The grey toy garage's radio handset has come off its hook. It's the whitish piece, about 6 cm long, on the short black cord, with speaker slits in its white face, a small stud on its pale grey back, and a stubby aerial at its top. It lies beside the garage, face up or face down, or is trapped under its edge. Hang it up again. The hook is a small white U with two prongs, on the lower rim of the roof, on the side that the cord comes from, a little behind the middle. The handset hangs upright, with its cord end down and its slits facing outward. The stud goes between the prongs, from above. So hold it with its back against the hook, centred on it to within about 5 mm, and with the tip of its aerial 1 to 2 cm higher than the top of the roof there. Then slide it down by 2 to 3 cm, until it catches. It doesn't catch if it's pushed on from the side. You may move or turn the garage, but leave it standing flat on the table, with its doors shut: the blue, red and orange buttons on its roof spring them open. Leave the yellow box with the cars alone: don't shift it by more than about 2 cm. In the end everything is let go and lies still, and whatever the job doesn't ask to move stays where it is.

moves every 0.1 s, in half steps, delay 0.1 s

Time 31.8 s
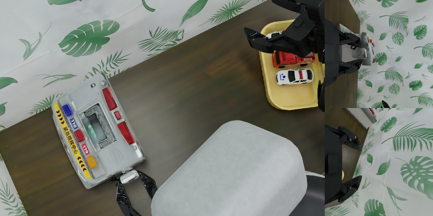C580 R553726348441557557569500572092e603716239 L480755255459486590591495541043e484709153

L500502494
L500502496
L499502497
L497502497
L499502497
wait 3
L498502499498500499524
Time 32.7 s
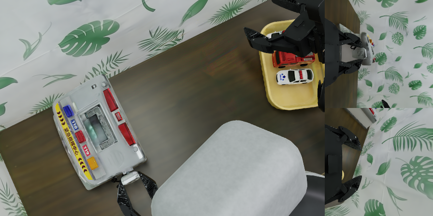C580 R553726348441557557569500572092e603716239 L480755255459486590591495541043e485709152

L498502499498500499524
L500498500500500500521
L501494503503500499510
L501494503
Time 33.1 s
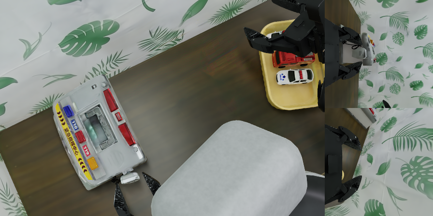C580 R553726348441557557569500572092e603716239 L480755254458487590591495541065e484708152

hold
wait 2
L510484481
L520468458
L523462445
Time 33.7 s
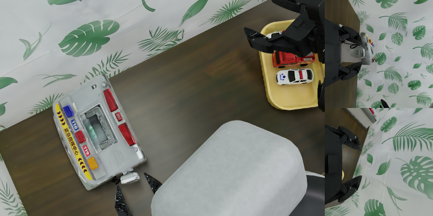C580 R553726348441557557569500572092e603716239 L482753252458486590591494541066e485707150

L523462445
L512478466
L502494486
L496498498
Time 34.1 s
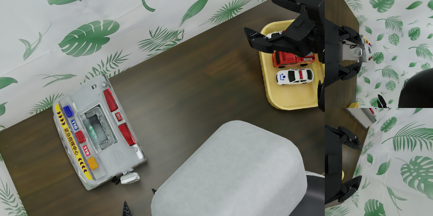C580 R553726348441557557569500572092e603716239 L486747244458487590591494541066e487701143

hold
hold
hold
hold
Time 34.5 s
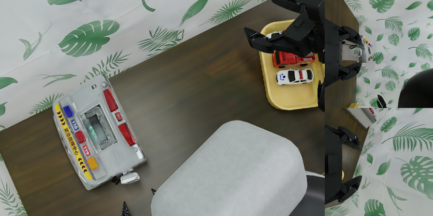C580 R553726348441557557569500572092e603716239 L485747244458487590591494541066e487701143

hold
hold
hold
hold
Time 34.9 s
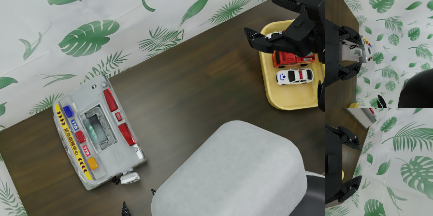C580 R553726348441557557569500572092e603716239 L485747244458487590591494541066e487701143

hold
hold
hold
hold
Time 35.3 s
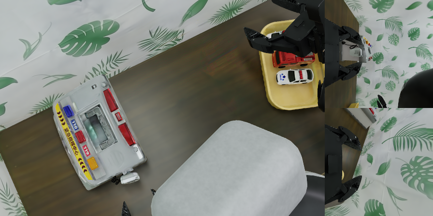C580 R553726348441557557569500572092e603716239 L485747244458487590591495541066e487701143

done
